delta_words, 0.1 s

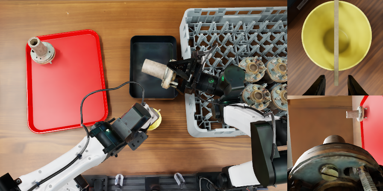R 83 698 297, -95 2 32, 1 100 -4, 93. L -14 815 139, 30 91 27, 67 0 -74, 28. Camera 909, 0 95 30, 100 0 0

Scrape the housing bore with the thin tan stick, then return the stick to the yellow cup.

R right 0 close 41 L left 2 down 4 tipaway 0 close 1
